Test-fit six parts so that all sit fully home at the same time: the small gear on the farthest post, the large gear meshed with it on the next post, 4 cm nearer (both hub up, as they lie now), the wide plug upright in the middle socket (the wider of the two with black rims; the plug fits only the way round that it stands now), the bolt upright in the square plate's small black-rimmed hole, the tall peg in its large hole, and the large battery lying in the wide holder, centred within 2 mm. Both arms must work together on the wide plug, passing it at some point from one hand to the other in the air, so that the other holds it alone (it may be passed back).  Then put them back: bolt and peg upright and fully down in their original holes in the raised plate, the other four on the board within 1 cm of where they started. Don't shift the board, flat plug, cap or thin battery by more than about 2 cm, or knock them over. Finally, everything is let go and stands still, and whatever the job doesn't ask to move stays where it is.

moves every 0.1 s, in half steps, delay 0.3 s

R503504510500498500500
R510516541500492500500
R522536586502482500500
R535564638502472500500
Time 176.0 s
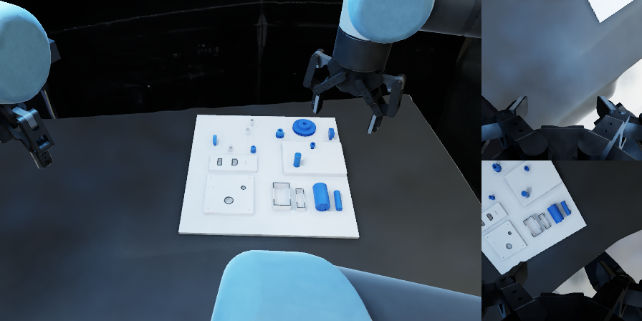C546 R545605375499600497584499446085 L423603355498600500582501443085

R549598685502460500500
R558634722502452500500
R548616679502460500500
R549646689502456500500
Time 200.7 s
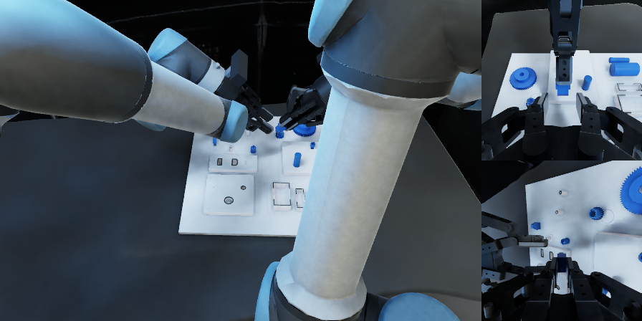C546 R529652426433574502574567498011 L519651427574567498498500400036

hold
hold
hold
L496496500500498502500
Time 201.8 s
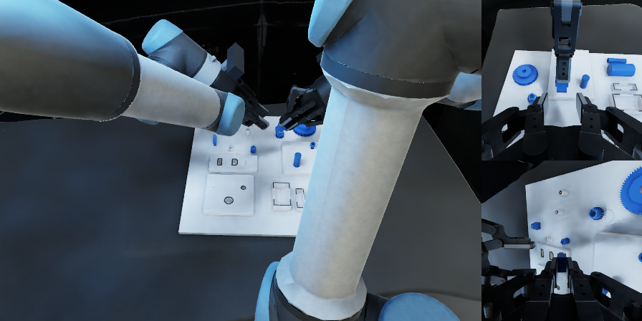C546 R529652426433574502574567498011 L515646427571570500503497400036

L341398417474454540500
L323396393474450542500
L305398369474448546500
L343422391481458536500
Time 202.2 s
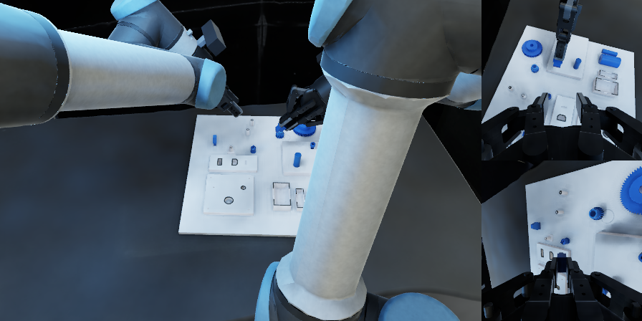C546 R529652426433574502574567498011 L494630419556583504526488404036

L320418363480452542500
L304420339480450544500
L342438367485460537500
L326438343484456539500
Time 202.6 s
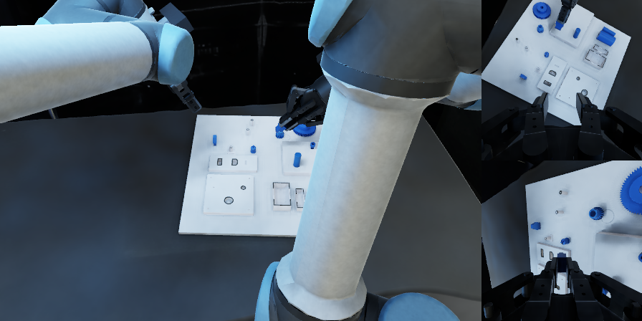C546 R529652426433574502574567498011 L476620407542591505544485412036

L321444327484454541500
L358458360487464533500
L352462348487462535500
L358466346489464535500
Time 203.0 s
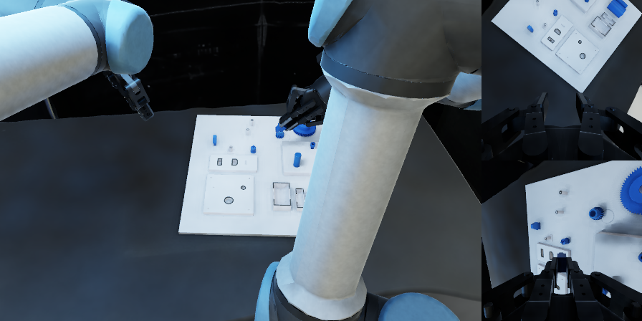C546 R529652426433574502574567498011 L453610387524597505564488424036

L362470346489466533500
L376476360491470531500
L404484391494476524500
L436492428497484516500
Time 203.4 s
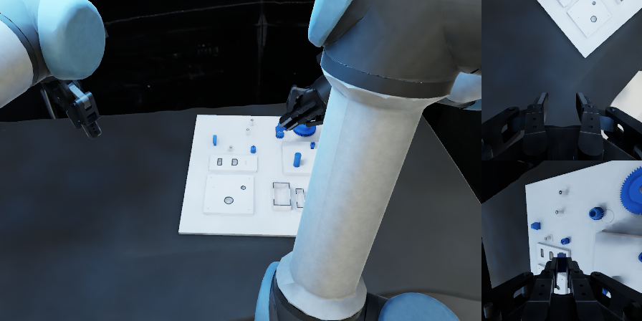C546 R529652426433574502574567498011 L435605369509600502576495435036

L462496458497490510500
L480500478499494506500
L491500491
L494502495
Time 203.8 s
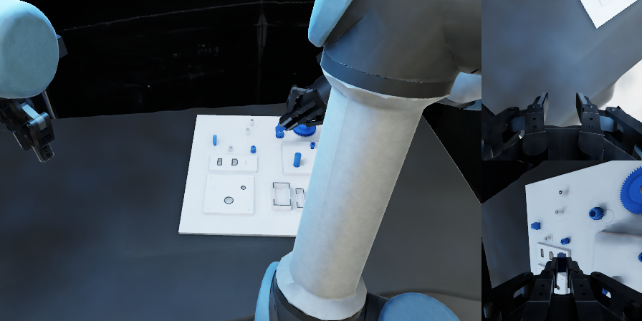C546 R529652426433574502574567498011 L424603356500600500582500443036

hold
hold
hold
hold
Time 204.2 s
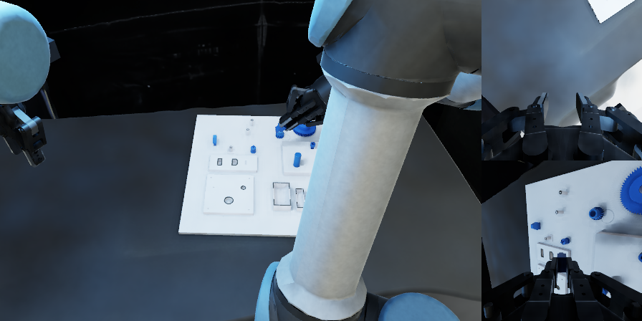C546 R529652426433574502574567498011 L423603355498600500583501444036

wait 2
R492506497496500496490
R471522487490496483490
R442542475479490466490
R413560464473486443490
R389572458471486423490
R378572456478488408490
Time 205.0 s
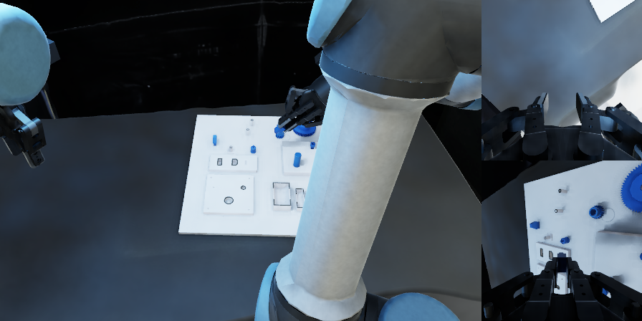C546 R527653425436577499577564497011 L423603355498600500583502444036

R375560462489492401490
R378544473503496404490
R391526482514500415490
R414512492516502435490
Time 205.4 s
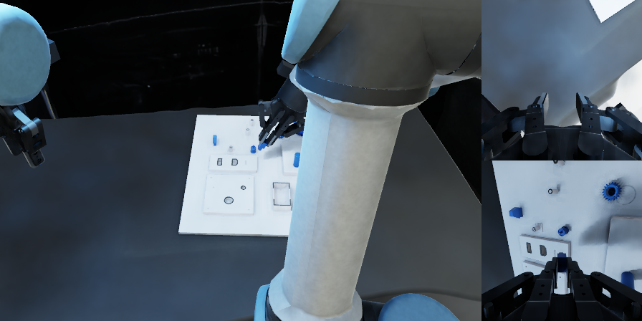C546 R514662419464592485593536496011 L423603355498600500583502444036

R442504497514502457490
R466500501510502475490
R482498502507500489490
R492498503505500494490
